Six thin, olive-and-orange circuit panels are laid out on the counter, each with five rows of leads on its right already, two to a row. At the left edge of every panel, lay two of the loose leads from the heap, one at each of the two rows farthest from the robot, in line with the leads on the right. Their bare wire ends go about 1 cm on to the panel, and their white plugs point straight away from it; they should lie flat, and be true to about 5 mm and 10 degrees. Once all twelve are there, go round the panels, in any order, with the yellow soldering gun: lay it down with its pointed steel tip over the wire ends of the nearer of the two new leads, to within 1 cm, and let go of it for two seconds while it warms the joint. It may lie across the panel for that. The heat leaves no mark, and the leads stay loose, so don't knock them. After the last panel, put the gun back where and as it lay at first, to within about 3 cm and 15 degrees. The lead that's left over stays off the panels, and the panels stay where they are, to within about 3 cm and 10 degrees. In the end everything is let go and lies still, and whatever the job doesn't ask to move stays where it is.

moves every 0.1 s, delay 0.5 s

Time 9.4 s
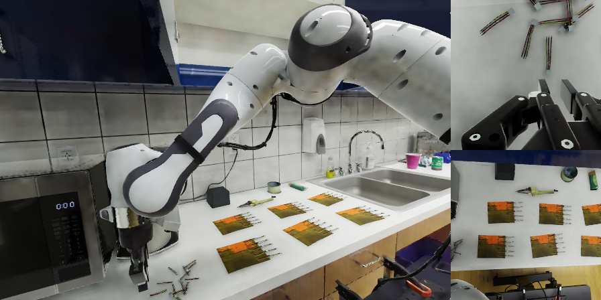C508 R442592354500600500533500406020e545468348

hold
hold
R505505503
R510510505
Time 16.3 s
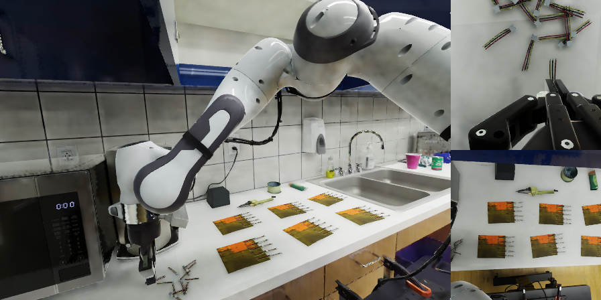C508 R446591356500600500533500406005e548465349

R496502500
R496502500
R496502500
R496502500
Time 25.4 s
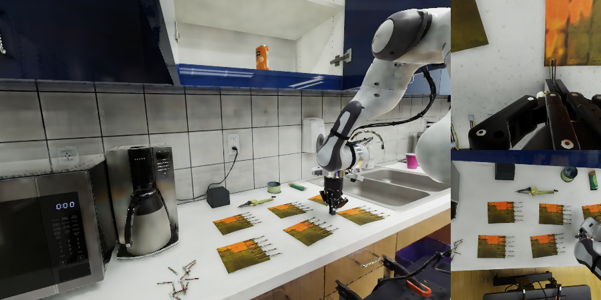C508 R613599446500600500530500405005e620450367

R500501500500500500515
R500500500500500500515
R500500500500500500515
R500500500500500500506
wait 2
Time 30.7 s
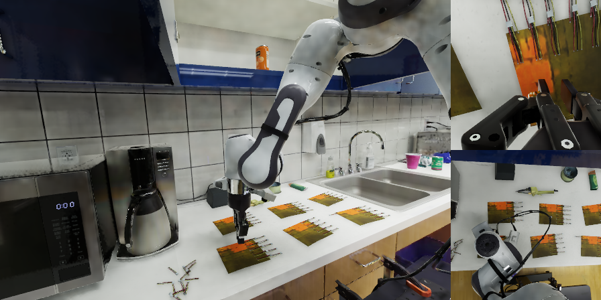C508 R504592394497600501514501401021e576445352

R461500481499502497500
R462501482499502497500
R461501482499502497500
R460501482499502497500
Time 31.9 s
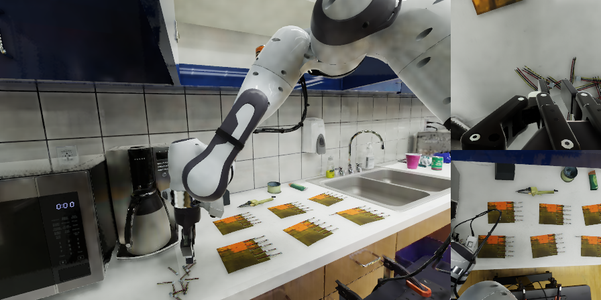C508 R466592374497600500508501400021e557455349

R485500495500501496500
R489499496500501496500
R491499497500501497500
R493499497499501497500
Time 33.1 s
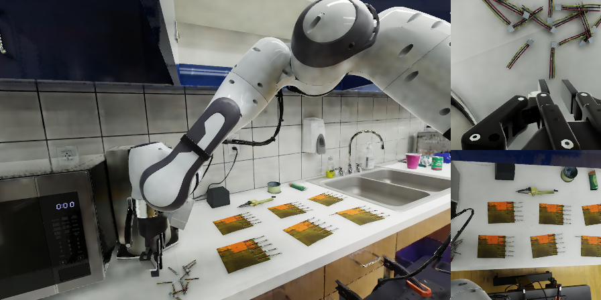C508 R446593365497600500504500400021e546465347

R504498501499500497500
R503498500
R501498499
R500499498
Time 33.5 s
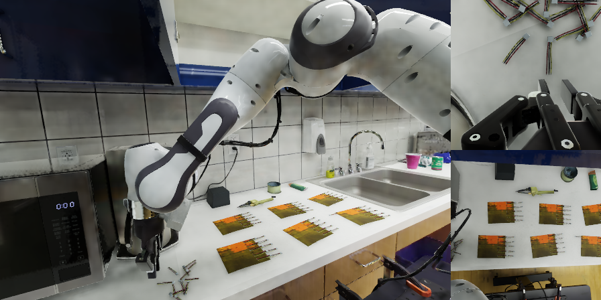C508 R444593364497600500504500400021e546466346

R500500497
R500500497
R500500497
R500499498
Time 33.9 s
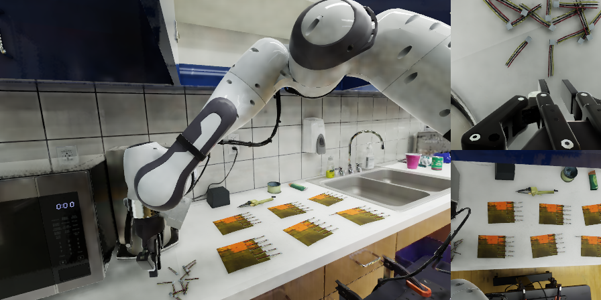C508 R445592365499600500504501400021e545466347

hold
hold
hold
hold
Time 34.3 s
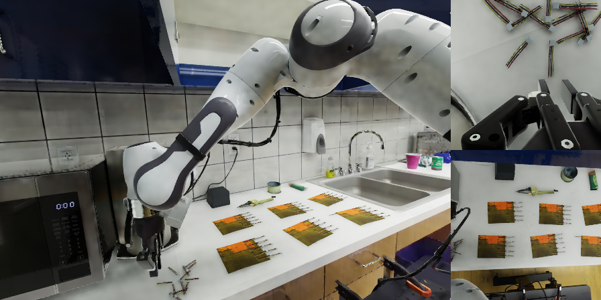C508 R445592365500600500504500400021e545466347

R508506500
R516512500
R521517500
R522519499
R516517499
R511515500
R506512501502500503500
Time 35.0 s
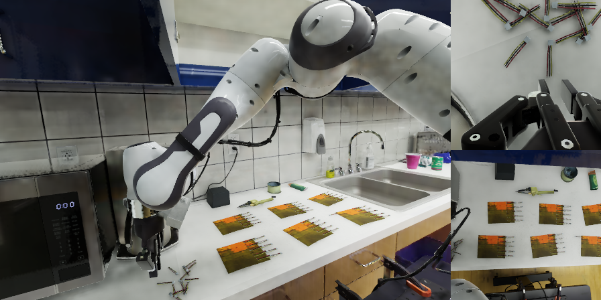C508 R446593364500600500504500400021e545466347

R504511502502500503500
R502510503502500503500
R501509503503500503500
R501507504503499503500
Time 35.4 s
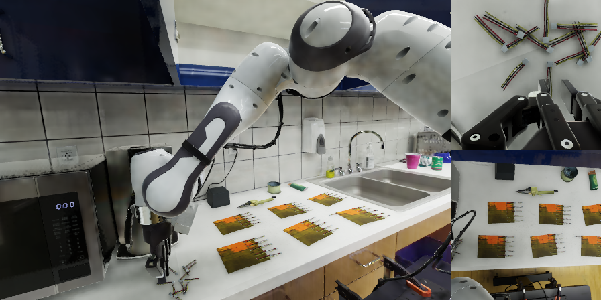C508 R451598364502600498504498400021e546466348

R501505504503499503500
R501504504503499502500
R501504504503499502500
R501504504503499502500
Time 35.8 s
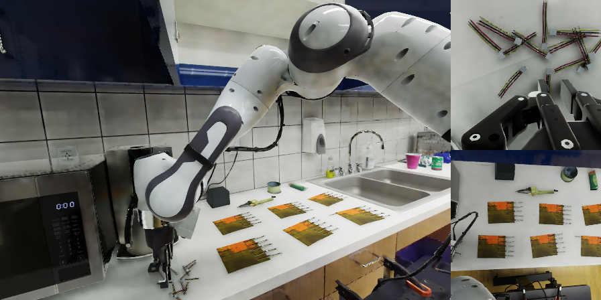C508 R452600363502600497504497400021e546467348

R501504503503500502500
R501504503503500502480
R502504502502500501480
R500500500500500500482
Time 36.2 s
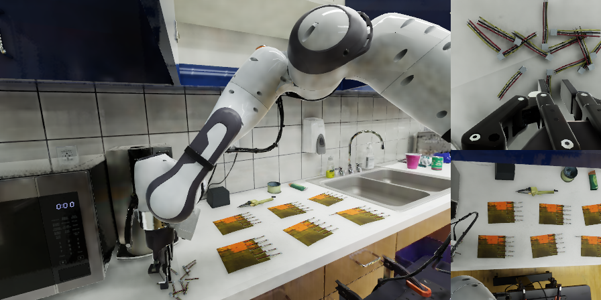C508 R452601363502600497504497400021e546467348

R500500500500500500492
R500500498500500500495
R500500498500500500495
R502497497500500500495
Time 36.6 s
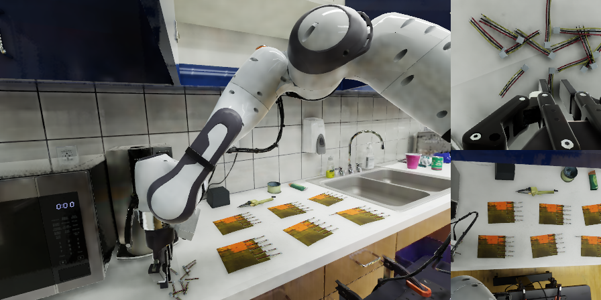C508 R452601364501600498504498400019e546467348

R503494496
R503488496
R503482496
R503474496
R503467496
R504471495
R507477494
R509485494
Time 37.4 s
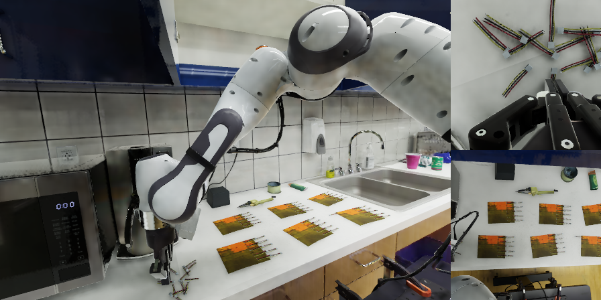C508 R452601365500600499505499400005e546467348

R509490494498501498495
R509491494498501498495
R508491494498501498495
R506491495
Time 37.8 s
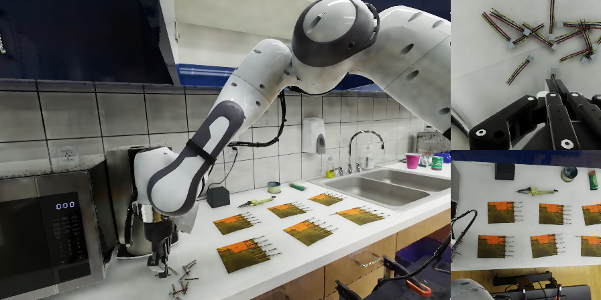C508 R450595365498600501505501400005e547464347

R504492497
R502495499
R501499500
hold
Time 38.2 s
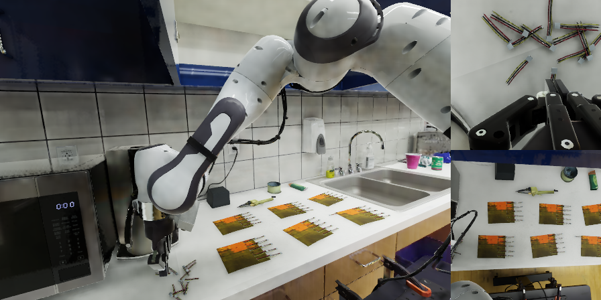C508 R451594365499600501505501400005e548463347

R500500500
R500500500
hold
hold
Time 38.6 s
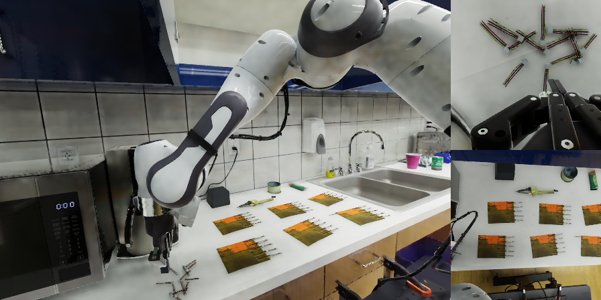C508 R452591364500600500504500400000e549461346

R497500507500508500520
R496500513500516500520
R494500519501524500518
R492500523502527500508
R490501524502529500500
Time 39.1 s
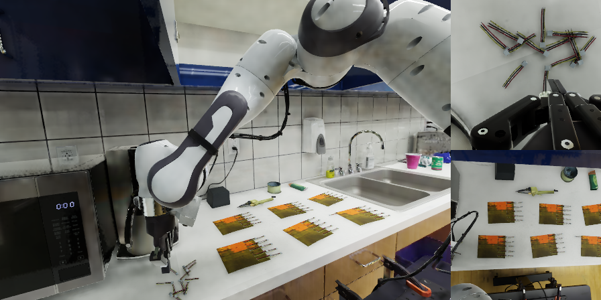C508 R453591364500600499504499400000e550461347

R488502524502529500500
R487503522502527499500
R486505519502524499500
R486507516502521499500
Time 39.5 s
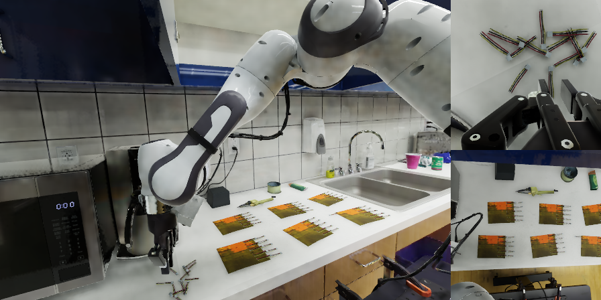C508 R453591366500600498490498400021e550461347

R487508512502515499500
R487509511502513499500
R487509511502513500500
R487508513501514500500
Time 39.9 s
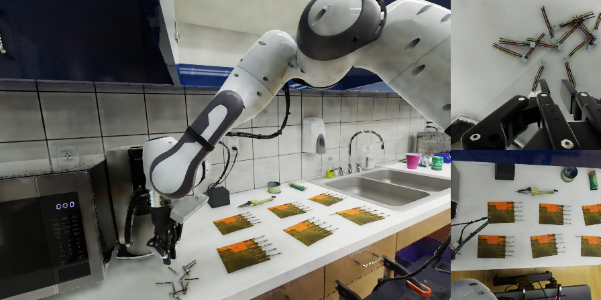C508 R453590373499600498464498407020e549461347

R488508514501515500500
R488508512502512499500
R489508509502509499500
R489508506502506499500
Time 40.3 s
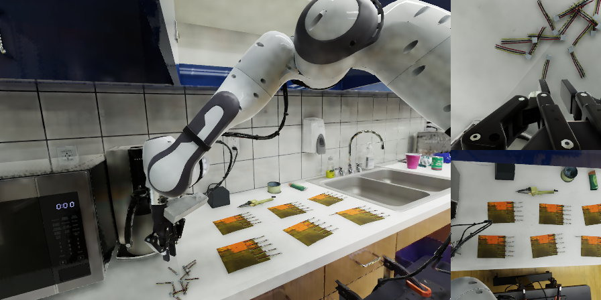C508 R452590375500600499452499412020e549462347

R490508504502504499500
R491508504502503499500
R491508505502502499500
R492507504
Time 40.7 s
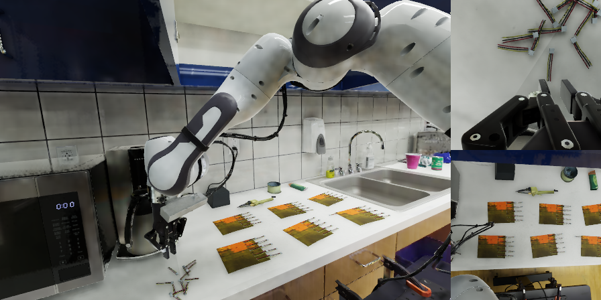C508 R451590378499600499441498419020e548463347

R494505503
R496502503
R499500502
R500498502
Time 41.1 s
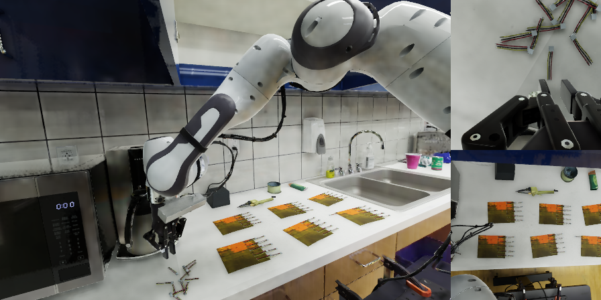C508 R450590378500600499439499421020e547464347

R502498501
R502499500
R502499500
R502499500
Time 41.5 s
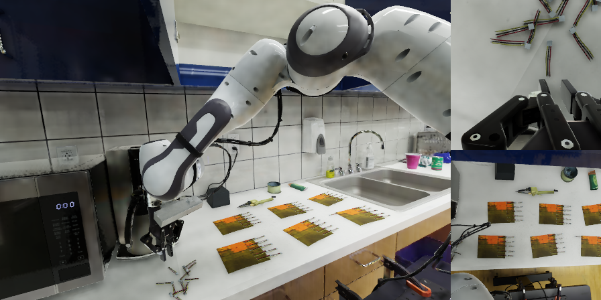C508 R448592379500600500438500421020e545466346

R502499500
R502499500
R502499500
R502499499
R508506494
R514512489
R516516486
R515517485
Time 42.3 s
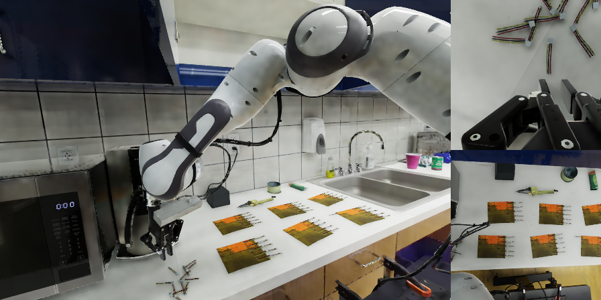C508 R448592379500600500438500421020e545467346

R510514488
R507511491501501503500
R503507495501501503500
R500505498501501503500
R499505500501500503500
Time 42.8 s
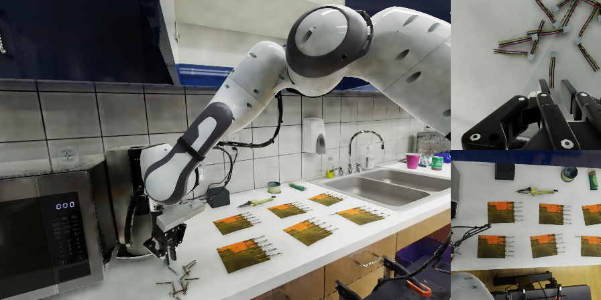C508 R451596377502600500439501421020e545467346

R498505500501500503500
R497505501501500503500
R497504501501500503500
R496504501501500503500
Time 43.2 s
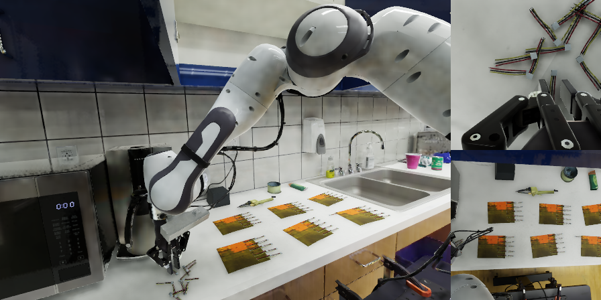C508 R454600375503600499438501421020e545467346

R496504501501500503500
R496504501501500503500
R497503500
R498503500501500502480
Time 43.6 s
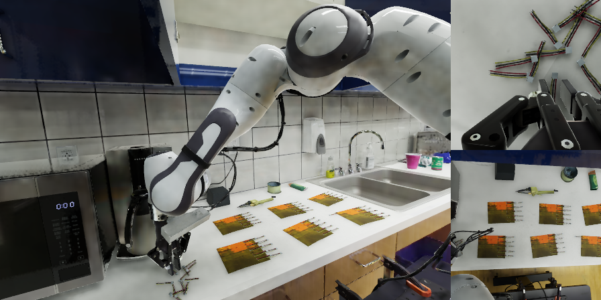C508 R455600374503600499438501421020e545467346

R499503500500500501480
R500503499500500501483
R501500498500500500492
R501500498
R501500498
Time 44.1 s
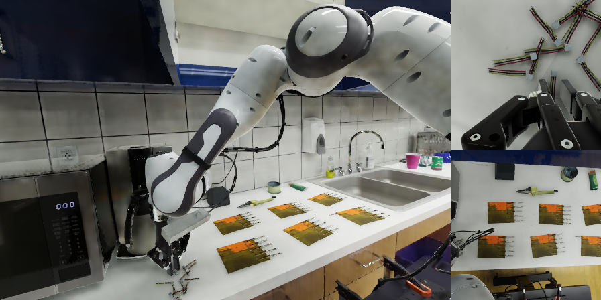C508 R454601375501600500439500421019e545467346

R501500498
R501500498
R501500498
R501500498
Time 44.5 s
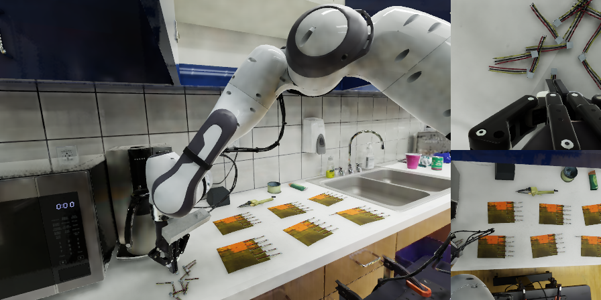C508 R453601375500600500439500421005e545467346

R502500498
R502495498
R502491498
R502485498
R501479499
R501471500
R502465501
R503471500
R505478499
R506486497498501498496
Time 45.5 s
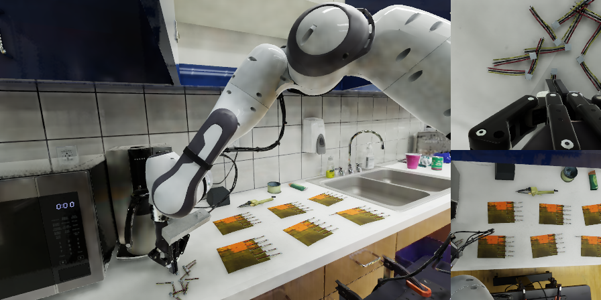C508 R454600375500600501439500421005e545466346

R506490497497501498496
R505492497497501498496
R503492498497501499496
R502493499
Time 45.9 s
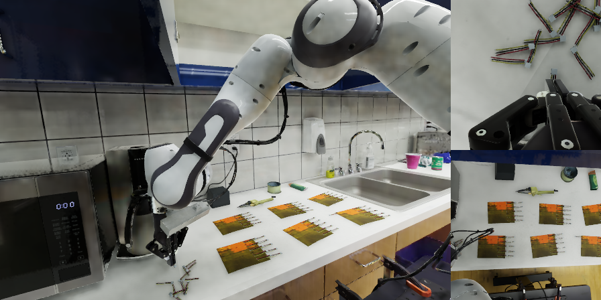C508 R452594375498600502439501421005e547463345

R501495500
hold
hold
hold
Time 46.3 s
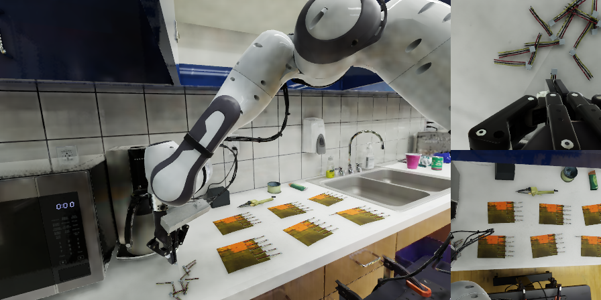C508 R454593375499600502439501421005e548462344

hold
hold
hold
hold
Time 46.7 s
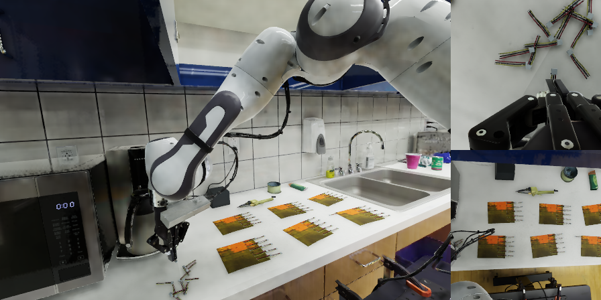C508 R454591375500600500438500422005e549461345

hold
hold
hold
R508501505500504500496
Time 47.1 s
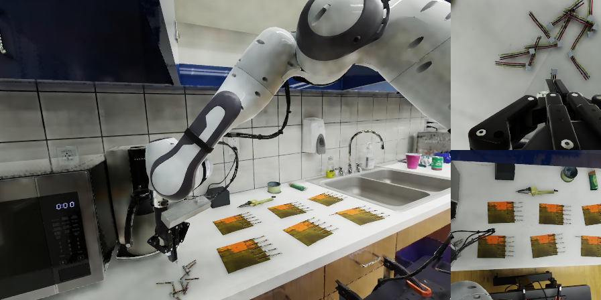C508 R454591375500600500438500421005e549461345

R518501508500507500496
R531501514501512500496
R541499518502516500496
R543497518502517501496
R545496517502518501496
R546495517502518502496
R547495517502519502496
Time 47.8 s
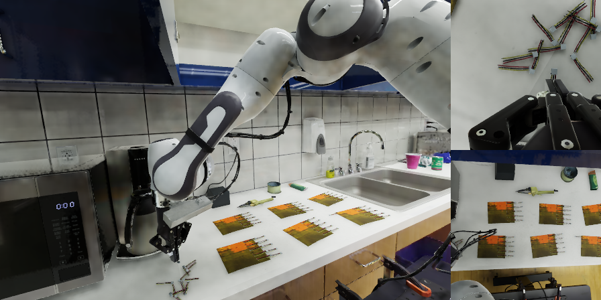C508 R457592375501600499436499423005e549460345

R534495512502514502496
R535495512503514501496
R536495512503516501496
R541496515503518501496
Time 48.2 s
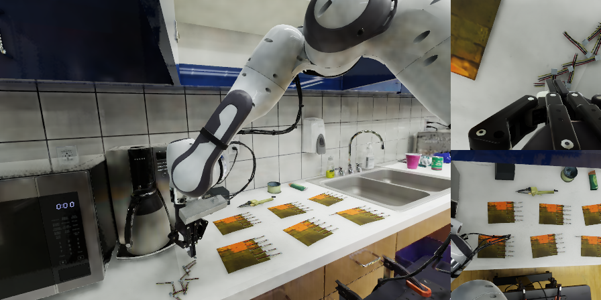C508 R469592381501600498425500433005e554456346

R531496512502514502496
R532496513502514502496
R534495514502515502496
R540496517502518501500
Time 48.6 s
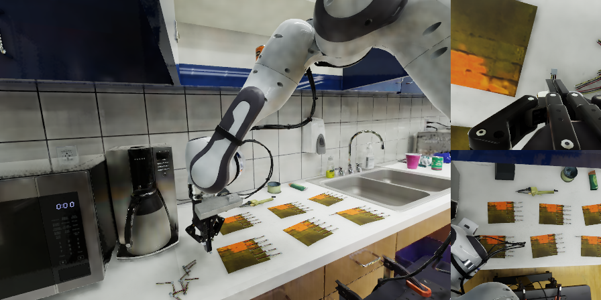C508 R480592386501600498417500444005e559451346

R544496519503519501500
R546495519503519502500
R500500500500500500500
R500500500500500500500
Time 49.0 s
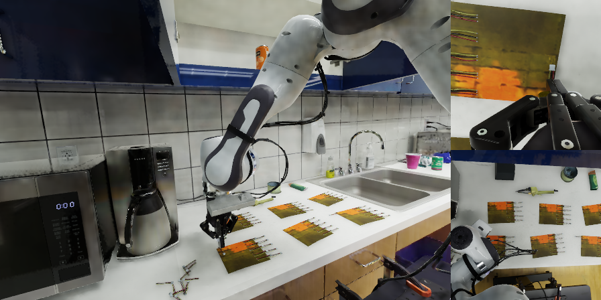C508 R491592390501600498410500456001e563448345

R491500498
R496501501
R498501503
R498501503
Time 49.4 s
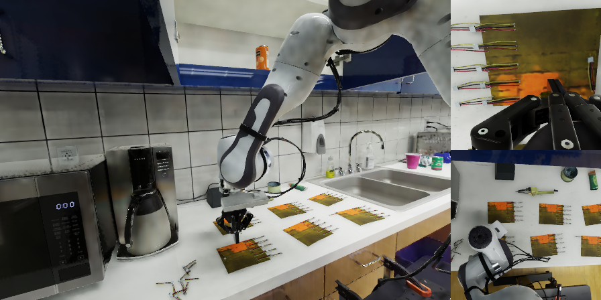C508 R503593395502600498405501470000e567446346

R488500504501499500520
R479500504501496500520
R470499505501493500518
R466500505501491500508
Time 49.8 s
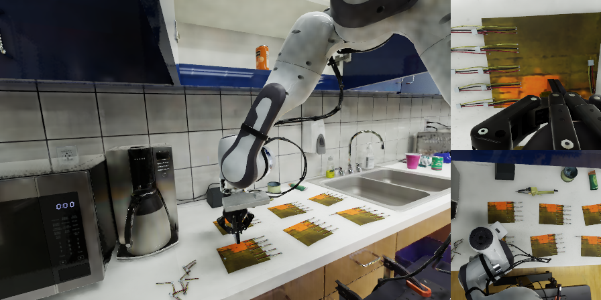C508 R503592394501600498405500469000e568445345

R468502506501491499500
R473503507501492499500
R481504507501494499500
R485504507501494498500
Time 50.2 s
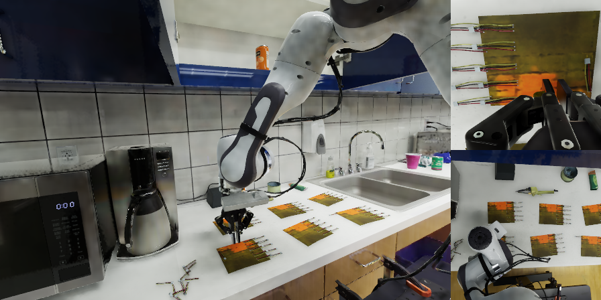C508 R501592394500600498405500468016e567445345

R487504506502494498500
R486503506502494498500
R485503505502495499500
R485503505501495499500
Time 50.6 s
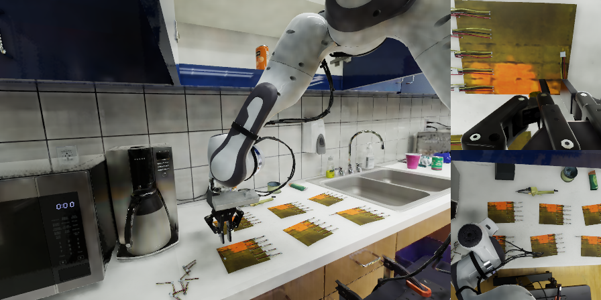C508 R493591393499600499408499461020e565447346

R485503506501495498500
R488503506501496498500
R491503506501497498500
R494503505501497498500
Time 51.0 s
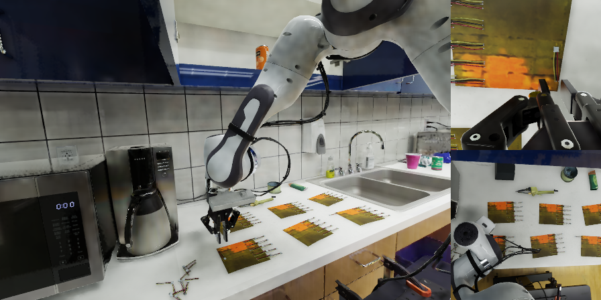C508 R490591394499600499410499457020e563448346

R496503505501498498500
R496503505
R496503505
R496503504
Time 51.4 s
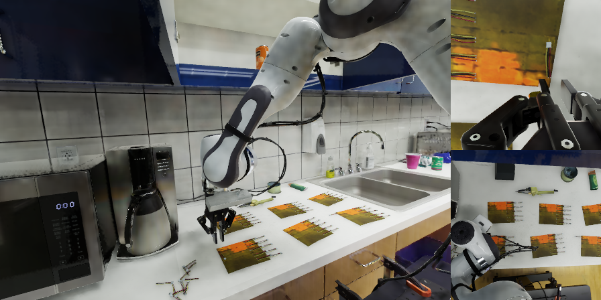C508 R487591394499600499411499455020e562449347

R497502503
R498501501
hold
hold
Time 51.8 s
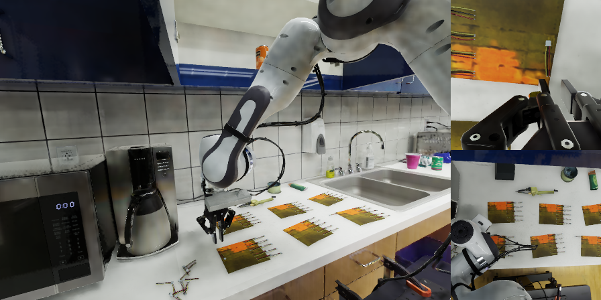C508 R487591394499600500411499453020e562450347

hold
hold
hold
hold
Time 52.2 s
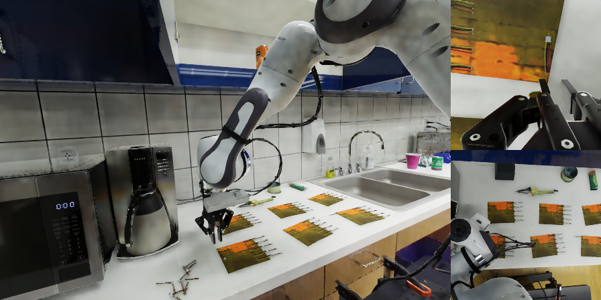C508 R485592395500600500412500452020e561451347

hold
hold
hold
R505506493
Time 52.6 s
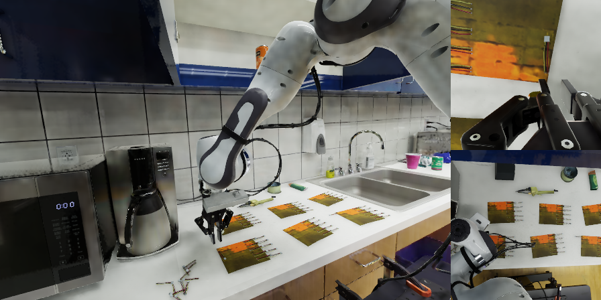C508 R485592395500600500412500453020e561451347

R508511487
R509512486
R509513486
R507513489
R505512491502499503500
R504511493502499503500
R502511495501500503500
R501510497501500503500
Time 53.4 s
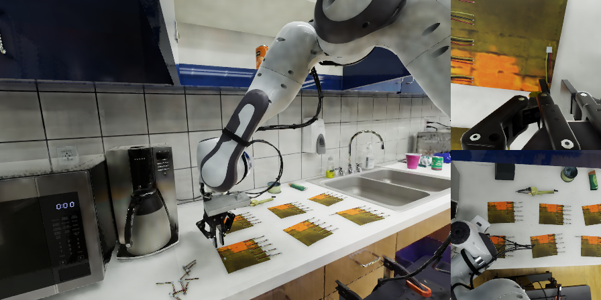C508 R487594393502600499412502453020e560451347

R499509499501500503500
R498509500501500503500
R498509501501500503500
R498509501501500503500
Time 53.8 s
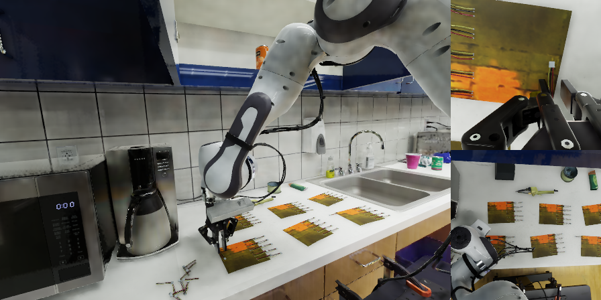C508 R489597389503600499412502452020e560451347

R497509501501500503500
R497508501502500503500
R497508501502499503500
R497508501501500503500
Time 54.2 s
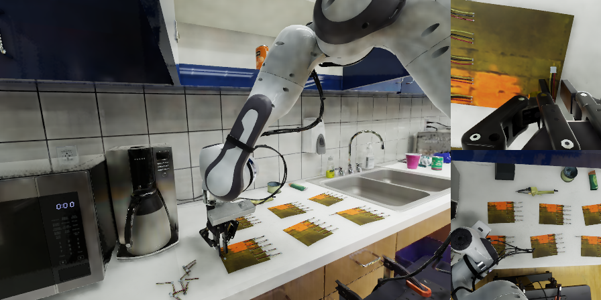C508 R490598389503600499412502452020e560451347

R497508501501500503500
R497507501501500503500
R497506501501500503500
R497506501501500503500
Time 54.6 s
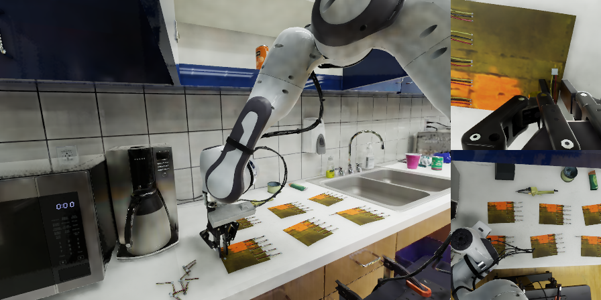C508 R490599389503600499412502452020e559452347

R497506501501500503500
R497506501
R498506500
R498505500
R498505500
